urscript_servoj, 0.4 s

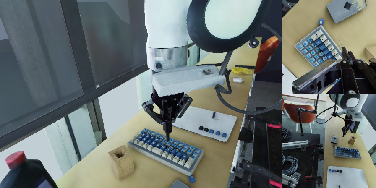R joints 19 21 3 -123 -2 145 62, 534 217 174, 2 1 -100, 62 79 2, 8. Camera 352 557 450, 56 -72 -41, -81 -57 -9
servoj([0.3328, 0.3664, 0.0538, -2.1417, -0.0374, 2.5322, 1.0785])
rq_move(233)

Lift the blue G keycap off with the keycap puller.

servoj([0.3255, 0.4957, 0.0760, -1.8812, -0.0532, 2.3803, 0.9300])
rq_move(255)
